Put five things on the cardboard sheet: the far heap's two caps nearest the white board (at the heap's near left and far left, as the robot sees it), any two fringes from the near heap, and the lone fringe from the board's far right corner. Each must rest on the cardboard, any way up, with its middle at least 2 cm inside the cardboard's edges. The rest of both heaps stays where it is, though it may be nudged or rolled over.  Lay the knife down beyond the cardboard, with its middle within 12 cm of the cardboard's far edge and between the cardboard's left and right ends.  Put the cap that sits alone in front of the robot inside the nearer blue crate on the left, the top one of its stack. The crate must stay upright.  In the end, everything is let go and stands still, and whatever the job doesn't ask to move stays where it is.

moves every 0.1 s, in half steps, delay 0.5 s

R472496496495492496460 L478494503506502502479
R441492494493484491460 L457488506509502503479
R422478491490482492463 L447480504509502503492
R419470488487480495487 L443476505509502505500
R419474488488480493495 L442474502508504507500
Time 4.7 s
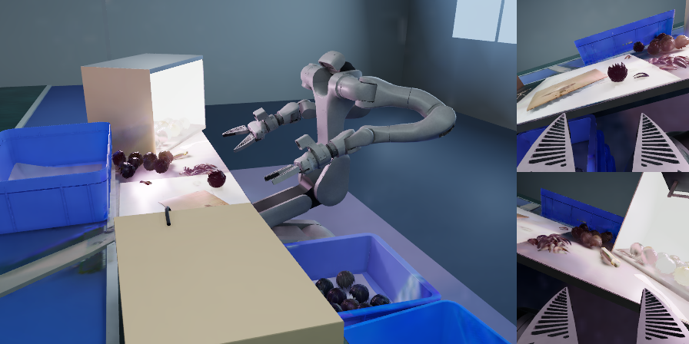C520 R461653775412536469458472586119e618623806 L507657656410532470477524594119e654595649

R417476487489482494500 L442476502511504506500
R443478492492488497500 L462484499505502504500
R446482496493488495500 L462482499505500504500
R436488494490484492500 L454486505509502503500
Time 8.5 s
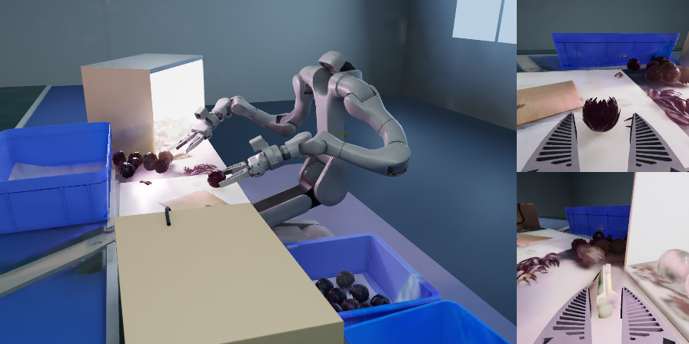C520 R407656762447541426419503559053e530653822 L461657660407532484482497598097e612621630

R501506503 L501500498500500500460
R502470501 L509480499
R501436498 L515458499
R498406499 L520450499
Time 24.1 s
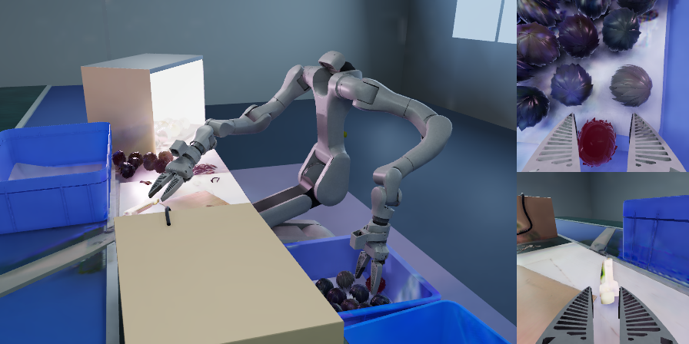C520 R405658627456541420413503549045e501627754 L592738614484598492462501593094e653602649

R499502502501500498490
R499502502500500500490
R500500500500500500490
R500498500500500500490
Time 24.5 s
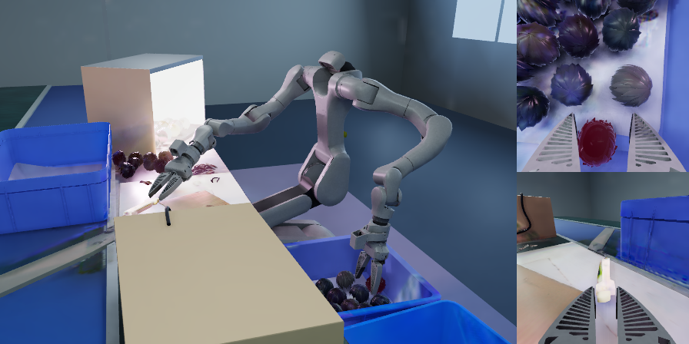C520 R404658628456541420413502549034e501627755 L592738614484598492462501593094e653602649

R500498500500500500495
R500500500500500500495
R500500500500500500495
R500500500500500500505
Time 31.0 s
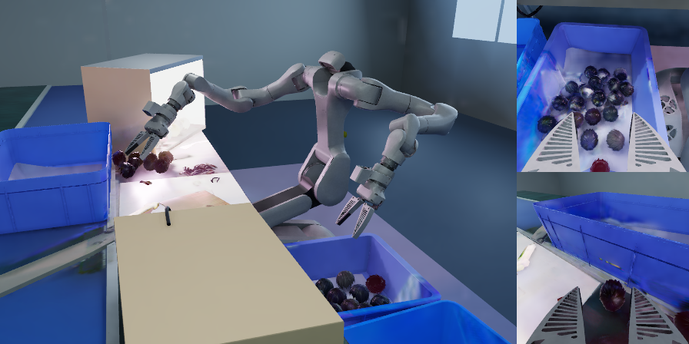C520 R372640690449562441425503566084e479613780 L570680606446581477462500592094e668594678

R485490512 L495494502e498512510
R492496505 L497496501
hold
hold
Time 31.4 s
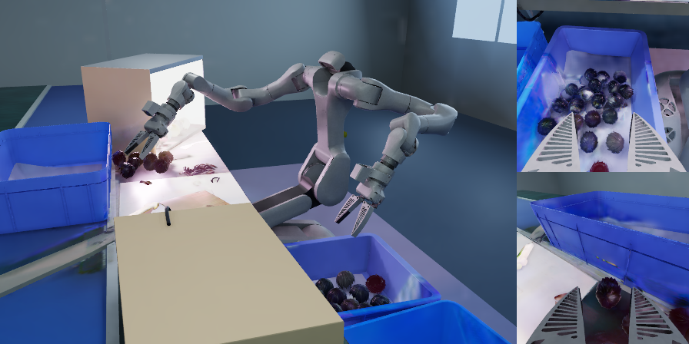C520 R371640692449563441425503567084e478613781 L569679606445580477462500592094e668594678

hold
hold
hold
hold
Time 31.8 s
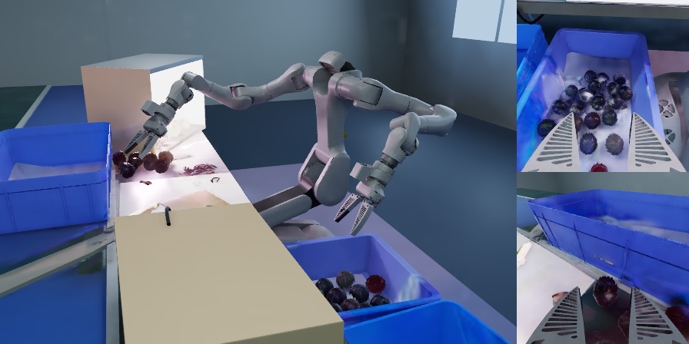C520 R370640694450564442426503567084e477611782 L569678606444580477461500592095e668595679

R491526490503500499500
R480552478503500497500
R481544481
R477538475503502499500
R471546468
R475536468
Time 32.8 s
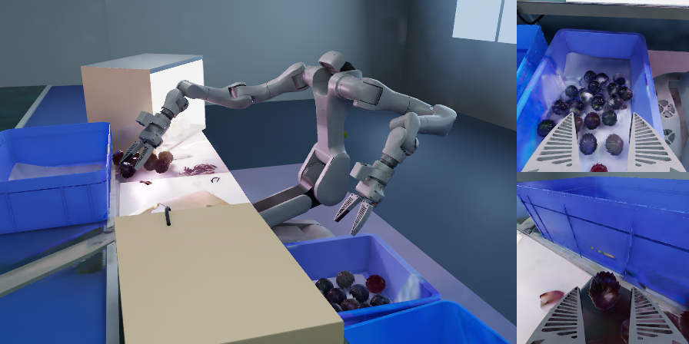C520 R366652689451566443426503567084e478608775 L569677606444579477462500592095e668595680

R499504502502500501488
R499506504500500500488
R500500500500500500488
R500500500500500500488
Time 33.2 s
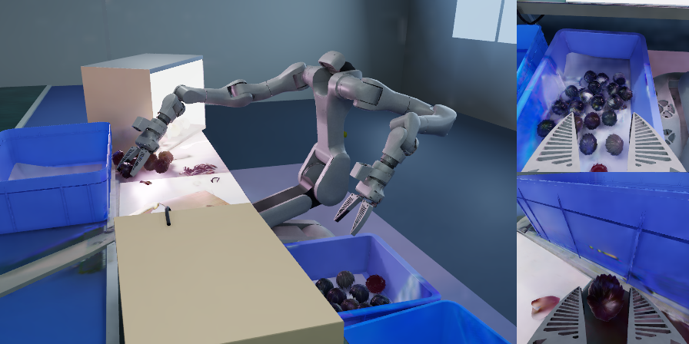C520 R364655685451566443426503567076e479605769 L569677606444579477462500592095e668595680

R500500500500500500488
R499500502500500500494
R499500502500500500494
R506476496500500500494
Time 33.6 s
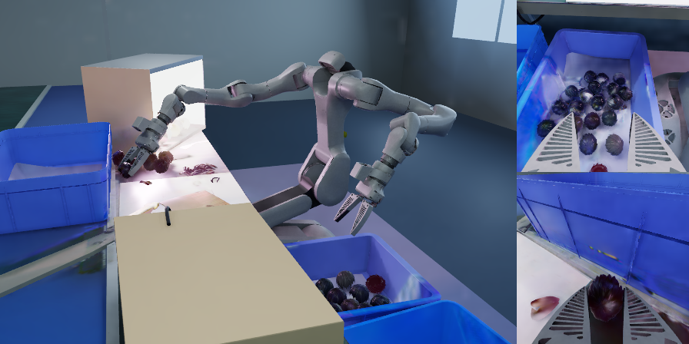C520 R363655685451566443426502567059e479605769 L569677606444579477462500592095e668595680

R514454490500500500504
R517438487
R518434485
R512458491
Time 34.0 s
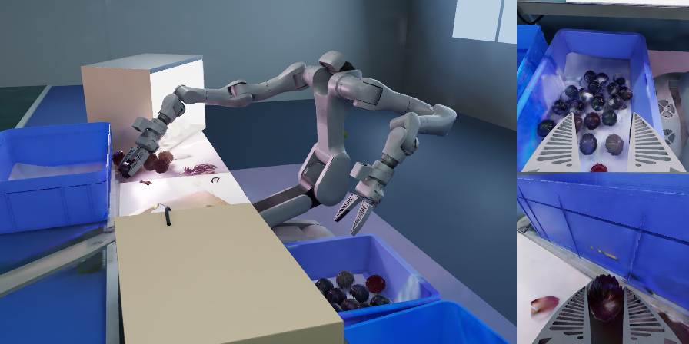C520 R363655685451566443426502567059e479605769 L569677606444579477462500592095e668595680

R504482495
R503496499
R501496498
R501496498
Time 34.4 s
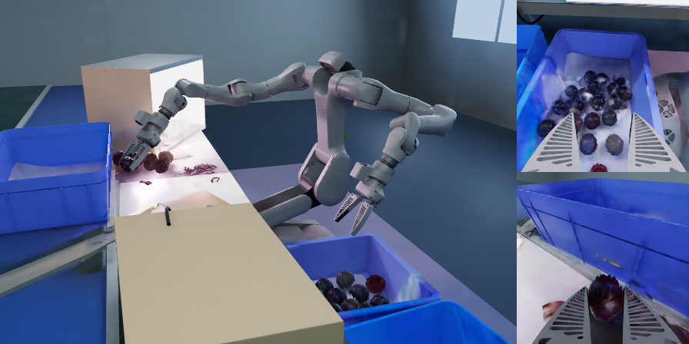C520 R366647684451566444426502567059e478604770 L569677606444579477462500592095e668595680

R501496498
R503496497
hold
hold
hold
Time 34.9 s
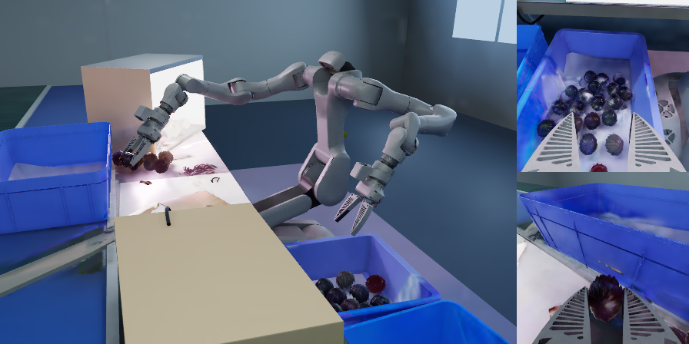C520 R367644683450566444426501567059e478603770 L569677606444579477462500592095e668595680

hold
R520500480500496500500 L477486492498500506500
R541498457500494500500 L457472484495500513500
R551500448501494498500 L450468480495500515500
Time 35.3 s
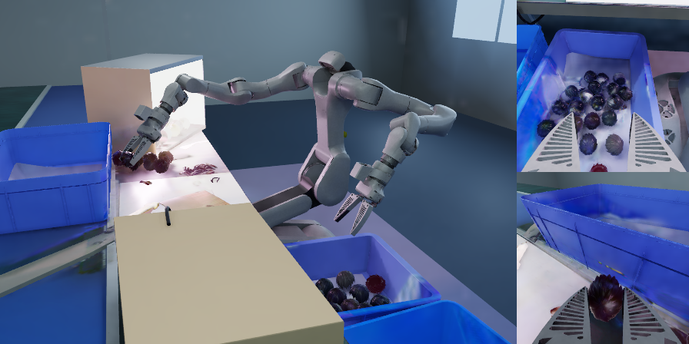C520 R367643683451566443426502567059e478603770 L569677606444579477462500592095e668596679

R553502447501492498500 L451466478494500517500
R554502445500492500500 L449464477494500517500
R551502446500492500500 L448464479496500518500
R554504445500492500500 L445464480496500518500
R554502445500494500500 L444464480494500517500
R556502444501492498500 L445466480495502515500e489520483
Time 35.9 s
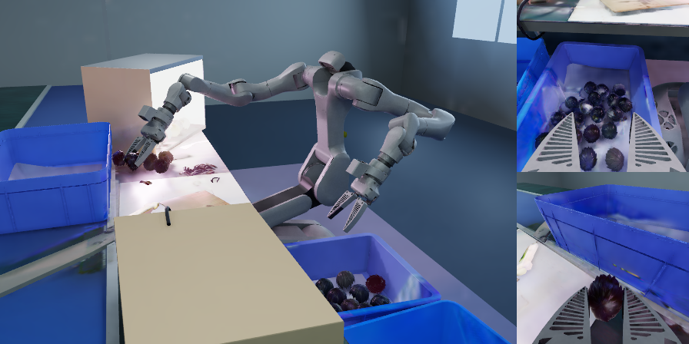C520 R373642677452566442424502565059e479604768 L562674604439575475462499592095e667599679

R556500444501492498500 L445466480495502515500e487518476
R554500445500492500500 L444468478495502513500
R554500445500492500500 L444468480495502513500
R556504446500492500500 L444468480495502513500
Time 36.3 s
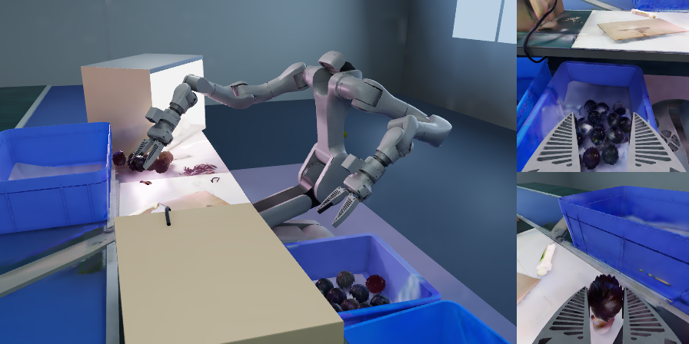C520 R384642665455566440420502561059e481605764 L551666599429565472462498592095e664606677

R556504444500492500500 L442468479496502511500
R556506444502492501500 L442468479496504511500
R556506446502492501500 L443470482498504510500
R556502446502492501500 L442472479498504510500
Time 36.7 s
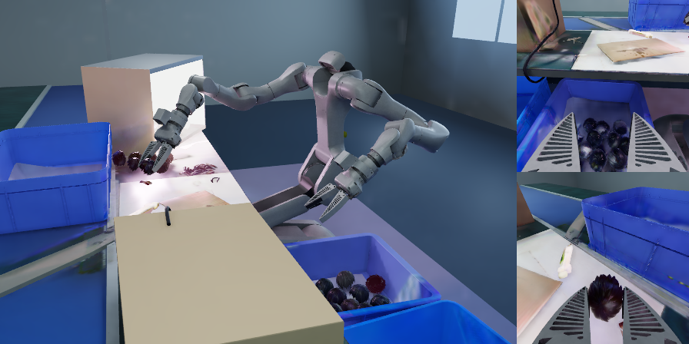C520 R394641654459566437418502557059e484606759 L540660595423556471463498593095e662611673

R553500447500492500500 L441474481497504508500
R552498444500492500500 L442472479497504508500
R550496444500494500500 L441472481497506508500
R550494444501494503500 L441472481497506508500
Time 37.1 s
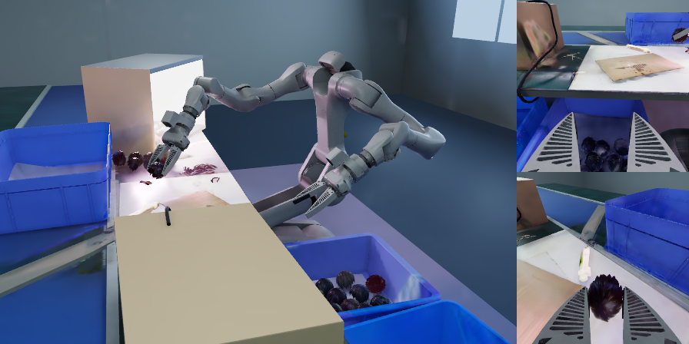C520 R404641643462566435415502552059e488606754 L529654591418549471465498594095e657615666

R548504443501494503500e517484476 L439470480497506508500
R544512443499494502500e519486477 L440472478498506506500e466490452
R530508451 L445474480498504506500e471488458
R525508466 L466482488
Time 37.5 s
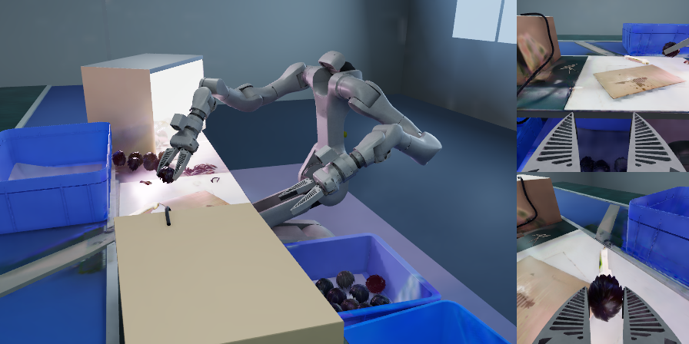C520 R414641632466566434412503548059e492604748 L517650587414544473468497595095e651618658

R514518478 L472484490499502504500
R506526483 L469488491
R508528484 L472486490499502504500
R509524486 L477488492
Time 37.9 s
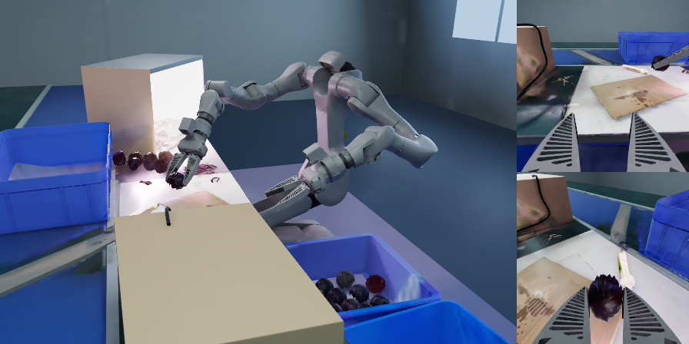C520 R424643621469567432411503545059e496601743 L506645583411540476472497596095e644618649

R507520488e501500498 L483492494499502502500
R505518491e498498499 L485494495
R491504497 L489494496
R498506495 L491494497499502502500
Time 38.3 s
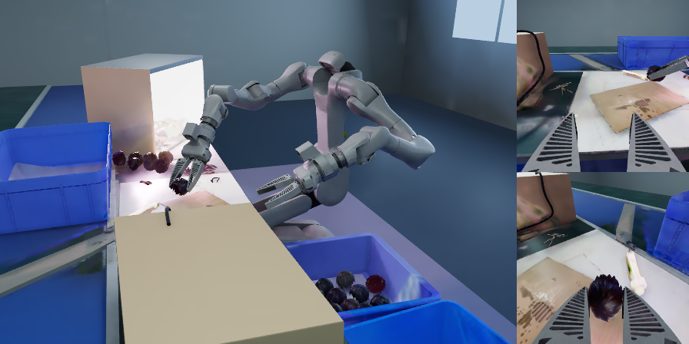C520 R427646617468566432411503545059e499600740 L499642581410537477474497596095e641617645

R500508494 L491498497
R500508494 L491498497
R500508494 L491496497
R499506496 L493498495
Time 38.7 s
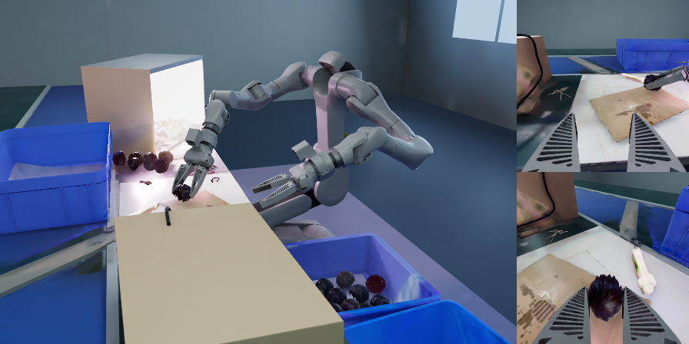C520 R429650615469566432410503544059e500601739 L496641580409536478475497597095e638617642

R499502497501498503527
R496500499501498503527
R496498499501498504516e494500504 L500504500
R496500499e492502505 L500504500
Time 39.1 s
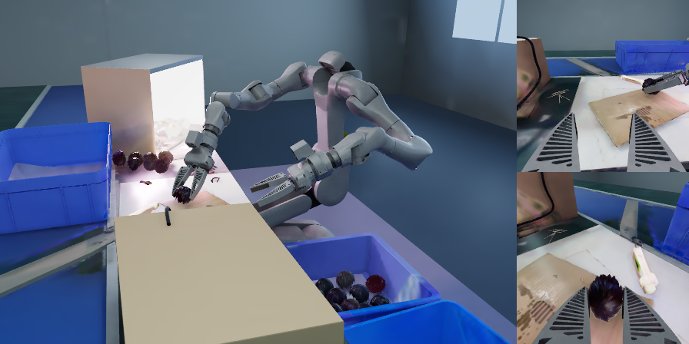C520 R429652614469566432411504545059e501600738 L494640580409535478476497597095e637617641

R494496500
R496498501
hold
hold
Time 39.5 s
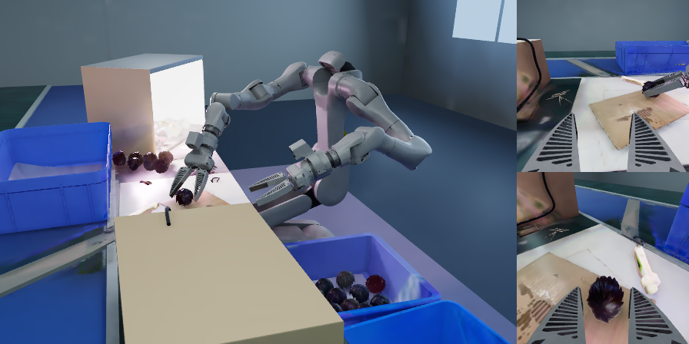C520 R430653613469567432410503544083e502600737 L494639579409535478476497597095e636616641

hold
hold
hold
R505472508 L477498515500504500500
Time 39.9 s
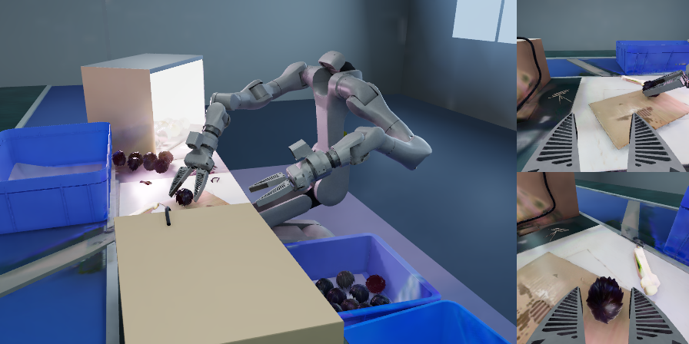C520 R430652613469566432410502544084e501600738 L494640579409535478476497597095e636616641

R508444518 L455496531501508498500
R509436527 L445488535499508497500
R506464519 L465488519
R502478535498502499500 L462488523498506499500
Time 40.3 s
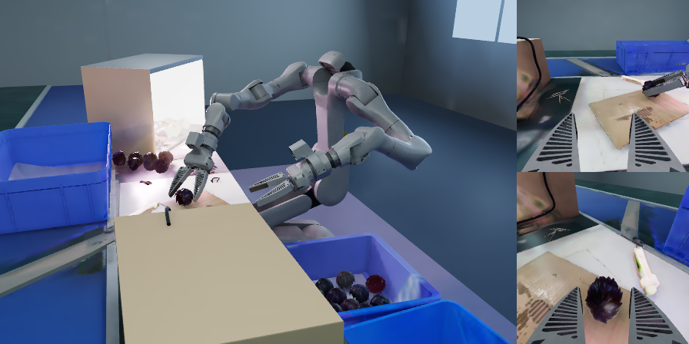C520 R429652613469566432410502543084e500600739 L494640579409535478476497597095e636616640

R499474557494502500500 L447492534499508497500
R496480571493502502500 L440486538499510497500
R496498547 L463486519
R496510547497502501500e477534551 L464486517498504499500
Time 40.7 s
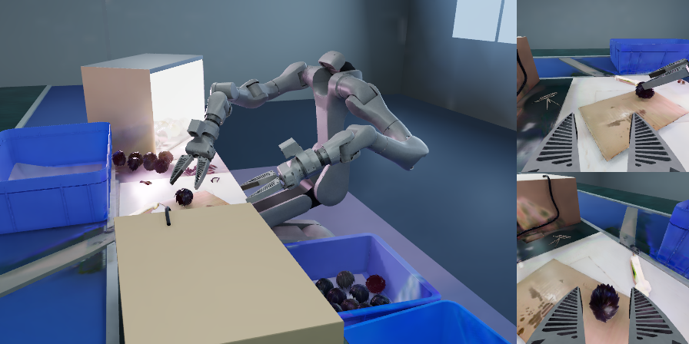C520 R431642616468566432410501543084e496601743 L486640585409537482480497598095e632615636

R492506563493502502500e474548572 L451492529501506498500
R480506580492504504500 L443484535498508499500
R488510557496504501500 L462482518
R492514557496502501500 L461482520498506499500
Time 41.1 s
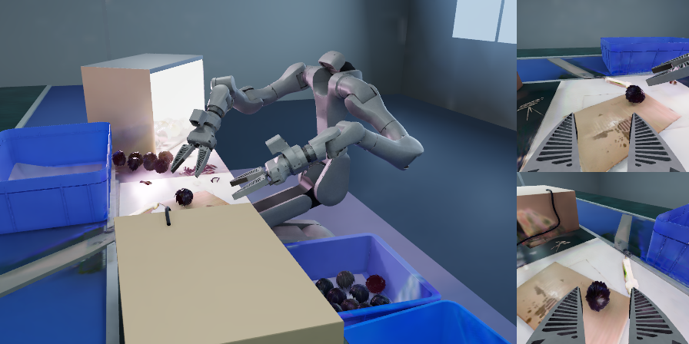C520 R430635626466562429411502545084e491609752 L476639591409539487485497599095e625613632

R491506567492502504500 L451490531501508498500
R485510577492504504500 L444482531498508499500
R489510554493502502500e493524568 L462480518
R489508554493502502500e493520572 L461476520497506501500
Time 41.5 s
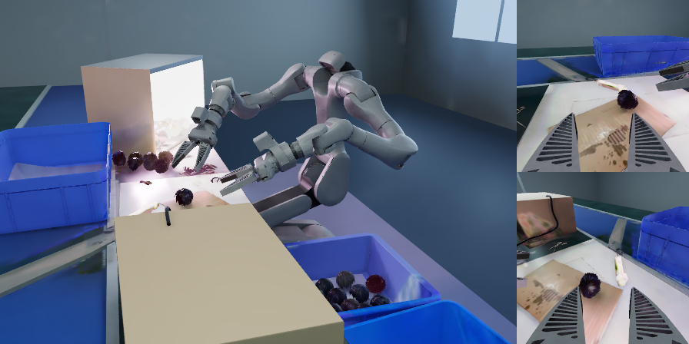C520 R429635637464558427411502546084e487618764 L467638597409540491489498599095e618611628

R486504567492504504500 L451488536501510498500e460466481
R487506576492504504500 L445478535498510499500
R491508554 L460474517495506502500
R490508556495502502500 L462472523497508503500
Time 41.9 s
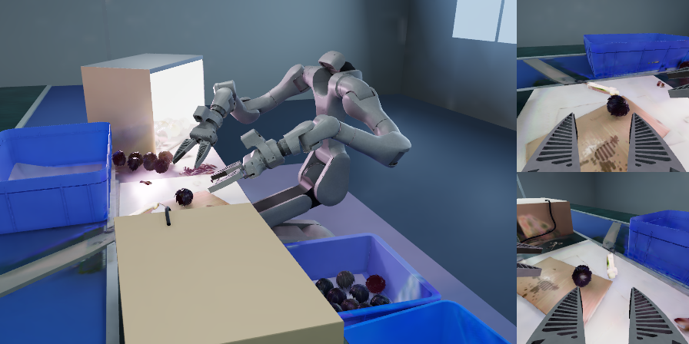C520 R427635649461553425412502547084e487626776 L459638603409542496494497600095e611607624

R489500566490504503500 L455486537498510499500
R485508577492506504500 L448478543497512501500
R489510555 L461470524499508504500e462504495
R490510556497502501500 L465474526499510502491e462508495
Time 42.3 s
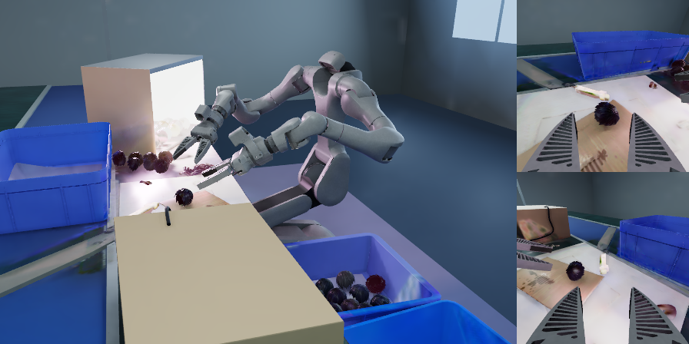C520 R425635661459548423412502548084e488630791 L450638610410544502501497600095e603602620

R489502566495504502500 L462494548499514497491
R487508578494506504500 L454484551498516499500
R493510555 L465478532499510504500
R495514556500504500500e532512541 L469478533499510504500
